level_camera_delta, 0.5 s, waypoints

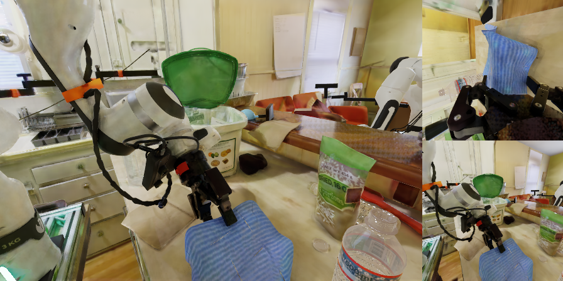R 13 295 299, 43 64 -64, -36 77 52, 89. Camera 371, -1 34 94, 100 4 0

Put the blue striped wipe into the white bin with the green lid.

R511514485500500500500
